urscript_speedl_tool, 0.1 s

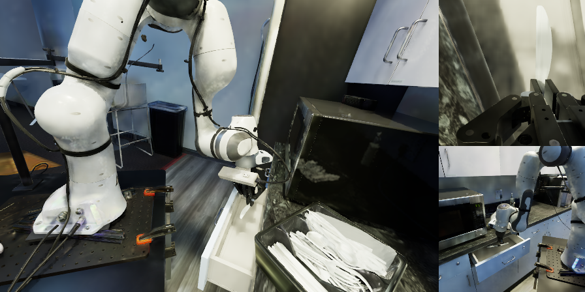R 178 460 548, 24 97 -8, -77 25 58, 11. Camera 431, 5 39 92, 99 -12 0

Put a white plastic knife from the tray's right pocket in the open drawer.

speedl(in_tool([0.003, 0.010, 0.077, 0.02, -0.01, 0.52]), a=5)
rq_move(255)
